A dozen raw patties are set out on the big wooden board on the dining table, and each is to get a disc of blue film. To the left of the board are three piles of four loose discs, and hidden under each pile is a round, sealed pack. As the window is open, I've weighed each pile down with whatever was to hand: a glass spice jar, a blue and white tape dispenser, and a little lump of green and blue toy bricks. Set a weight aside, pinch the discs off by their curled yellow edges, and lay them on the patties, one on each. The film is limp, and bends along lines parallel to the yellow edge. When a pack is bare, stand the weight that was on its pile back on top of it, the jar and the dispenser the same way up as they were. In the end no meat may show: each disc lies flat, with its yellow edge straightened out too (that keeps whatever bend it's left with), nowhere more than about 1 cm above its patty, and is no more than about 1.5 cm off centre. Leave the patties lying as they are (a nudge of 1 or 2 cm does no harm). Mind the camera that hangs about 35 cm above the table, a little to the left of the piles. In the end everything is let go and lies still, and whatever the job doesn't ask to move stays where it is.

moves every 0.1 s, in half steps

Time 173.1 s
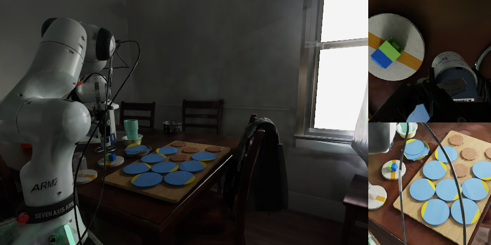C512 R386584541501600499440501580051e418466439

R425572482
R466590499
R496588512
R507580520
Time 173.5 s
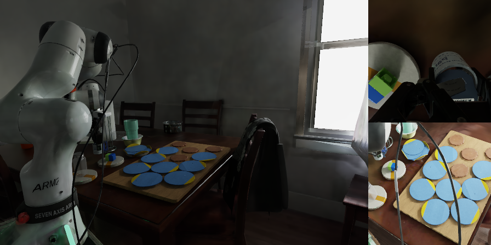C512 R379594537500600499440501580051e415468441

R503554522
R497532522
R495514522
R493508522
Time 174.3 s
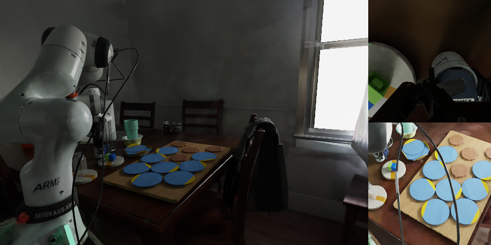C512 R379598540501600500441500581051e414472444

R500506506
hold
hold
hold
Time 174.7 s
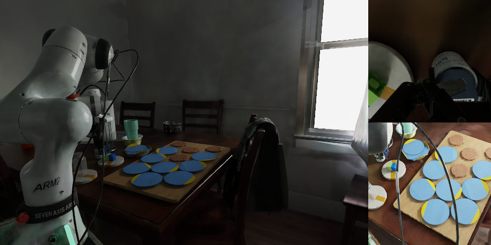C512 R379599541501600500441500581051e414473444

R500498498
R500498496
R500498496
R500498496
R500498496
R500498496
R500498496
R500498496
R500498496
R500498496
R500498496
R500498496
R500498496
R500498496500500500529
R500498496500500500529
R502498496500500500529
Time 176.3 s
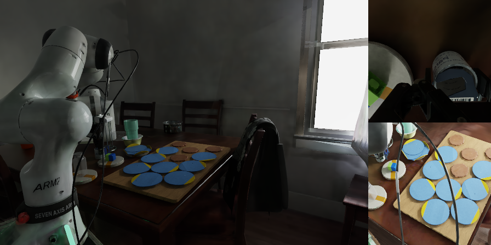C512 R379599540501600500441500581064e414473444

R502498498500500500520
R502498498500500500511
hold
hold
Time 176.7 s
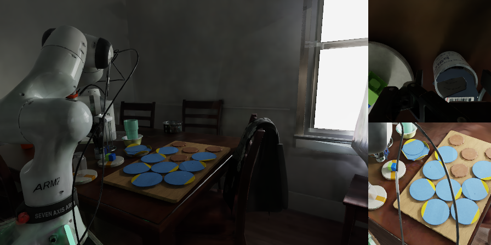C512 R379599540501600500441500581080e414472444

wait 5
R502474502
R502450502
R514424502500472502491
R528406497500448502491
R544420493498422502484
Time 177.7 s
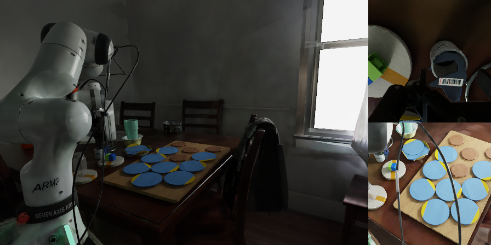C512 R381589542500600503430498572070e416468441

R556442490498410500490
R560468488498402500483
R558486490498398500490
R556494494500396498484
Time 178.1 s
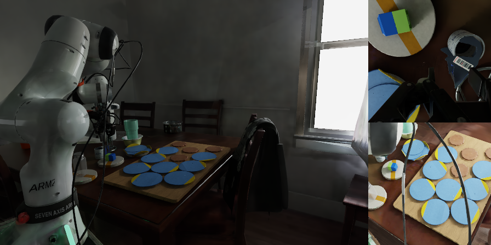C512 R390583542499600504405497532050e423465437

R554496498500394498491
R550494504502394498487
R546494511502394498493
R543494517504394498489
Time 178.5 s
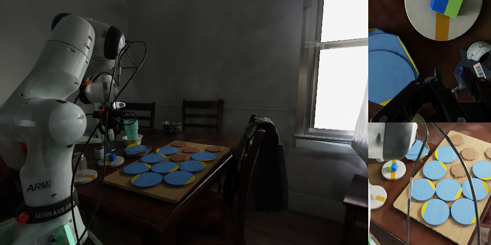C512 R398582543498600505402499480034e429464436

R541496523504394498494
R537500529502396498491
R535502535502396498500
R531500545502396500495
